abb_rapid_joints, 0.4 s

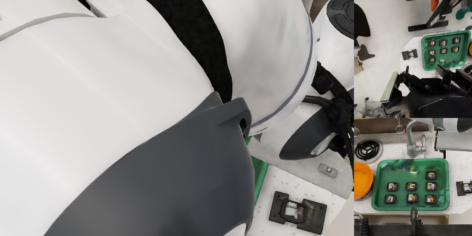R joints -23 37 -1 -114 0 151 -20, 547 -240 169, -1 1 -100, 8 100 1, 87. Camera 153 -209 954, 44 18 -88, 38 -93 0
MoveAbsJ [-23.2,36.8,-0.7,-114.4,0.5,151.0,-20.2], vmax, fine, tool0;
g_MoveTo 87.4;

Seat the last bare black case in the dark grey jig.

Stop;
